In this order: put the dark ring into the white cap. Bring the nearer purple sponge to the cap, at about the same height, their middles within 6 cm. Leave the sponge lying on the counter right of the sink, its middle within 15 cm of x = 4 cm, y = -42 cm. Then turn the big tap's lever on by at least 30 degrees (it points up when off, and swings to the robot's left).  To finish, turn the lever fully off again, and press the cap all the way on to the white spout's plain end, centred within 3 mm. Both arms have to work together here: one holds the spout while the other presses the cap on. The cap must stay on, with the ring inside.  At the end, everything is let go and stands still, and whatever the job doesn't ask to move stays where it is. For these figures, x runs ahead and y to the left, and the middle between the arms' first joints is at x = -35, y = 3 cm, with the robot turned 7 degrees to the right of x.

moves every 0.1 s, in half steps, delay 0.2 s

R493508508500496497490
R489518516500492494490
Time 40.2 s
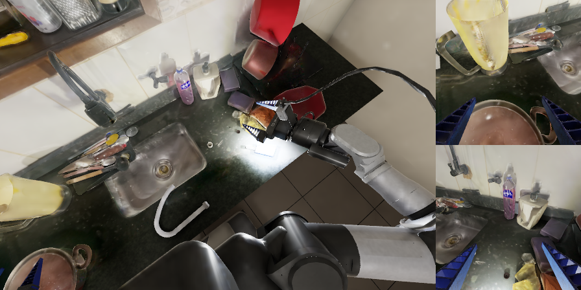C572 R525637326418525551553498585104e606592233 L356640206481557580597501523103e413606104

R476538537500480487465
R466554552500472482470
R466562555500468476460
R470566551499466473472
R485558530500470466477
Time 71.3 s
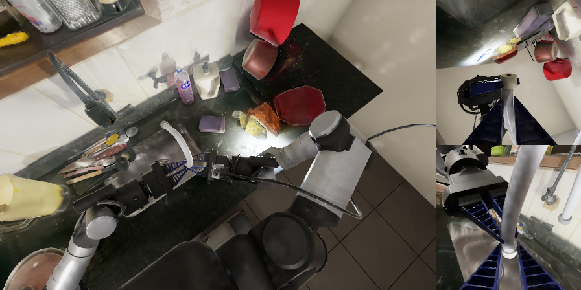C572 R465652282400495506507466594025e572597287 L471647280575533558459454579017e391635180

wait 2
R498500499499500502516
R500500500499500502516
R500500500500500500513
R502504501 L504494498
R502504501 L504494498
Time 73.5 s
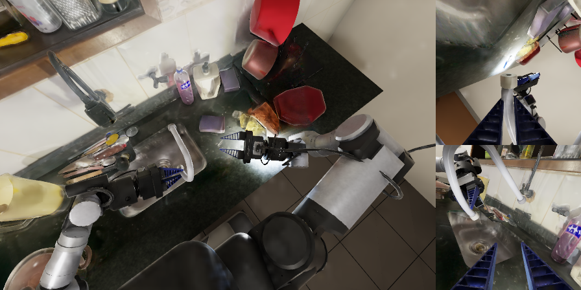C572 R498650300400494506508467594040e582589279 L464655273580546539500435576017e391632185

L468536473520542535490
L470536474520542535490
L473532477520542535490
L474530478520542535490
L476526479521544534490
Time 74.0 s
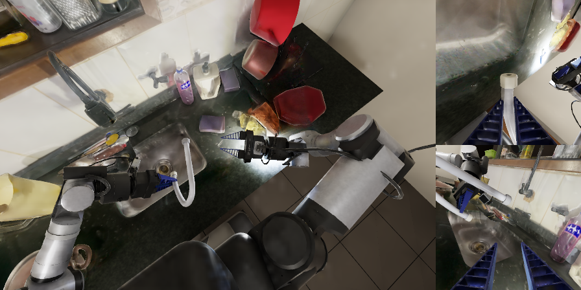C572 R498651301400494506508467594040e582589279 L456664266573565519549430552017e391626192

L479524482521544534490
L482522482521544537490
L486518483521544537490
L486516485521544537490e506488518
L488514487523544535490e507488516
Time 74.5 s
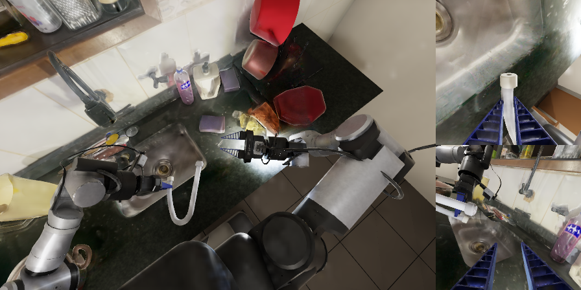C572 R498650301400494506508467594040e582589279 L450670261554584508583446511017e391620198

L492512488521546534490
L489512488520544535490
L491510489521544537490
L492514491521544534490
L492516491520542533490
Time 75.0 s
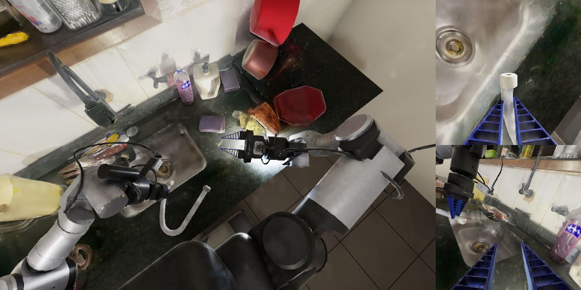C572 R498650301400494506508467594040e582589279 L447674259527596511592478467017e392616202

L494534492510526522490
L498550493503512508490
L500542494
L500526494
L498512499
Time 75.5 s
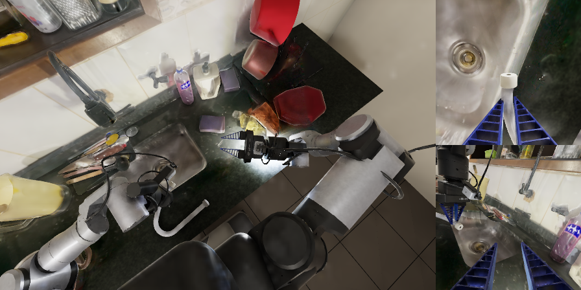C572 R498650301400494506508467594040e582589279 L445681258512598518583500444017e393616203

L500506497
L498502499
hold
L497504500
L498504499
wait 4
L500500500500500500520
L500500500500500500520
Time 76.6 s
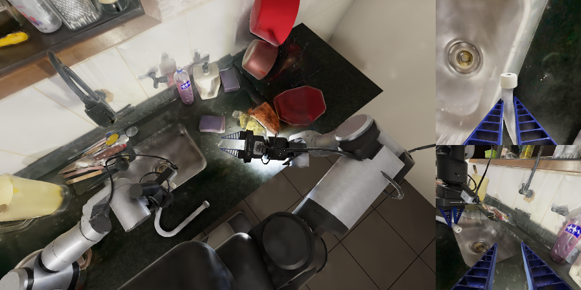C572 R498650301400494506508467594040e582589279 L445683258512598517583500444017e393617202

L500500500500500500515
hold
hold
hold
hold
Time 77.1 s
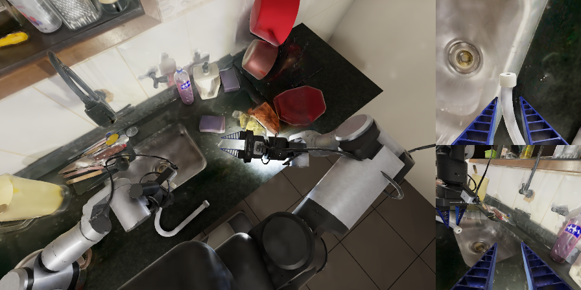C572 R498650301400494506508467594040e582589279 L445683258512598517583500444035e393617202

L500488500
L500476500
L499448502
L499430502
L499440507
L499460504
L499482502e497474503
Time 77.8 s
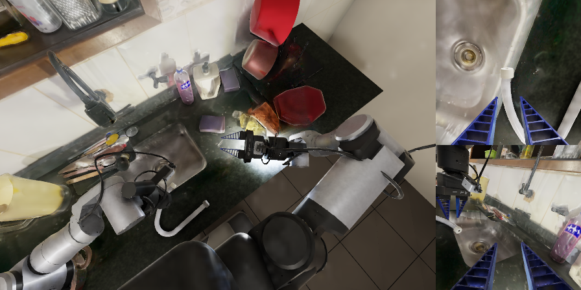C572 R498650301400494506508467594040e582589279 L445673257512598517582499443035e392612204

L499492502e496480502
hold
hold
hold
hold
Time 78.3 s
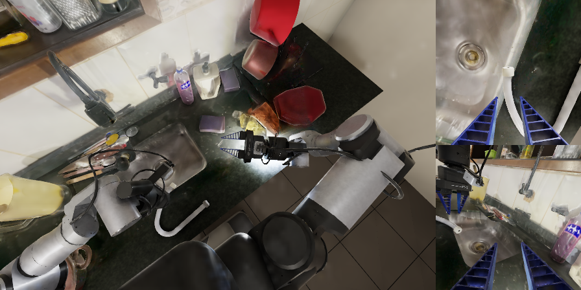C572 R498650301400494506508467594040e582589279 L445670258512598517582500443035e392608204

hold
hold
hold
hold
hold
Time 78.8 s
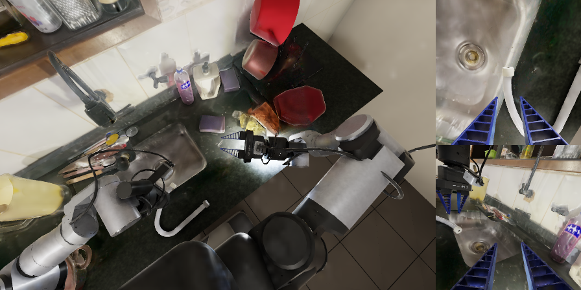C572 R498650301400494506508467594040e582589279 L445669258512598517583500444035e392608204

hold
hold
hold
hold
hold
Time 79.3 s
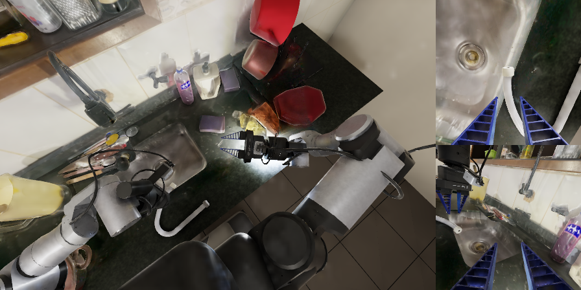C572 R498650301400494506508467594040e582589279 L445669258512598517583500444035e392608204

done
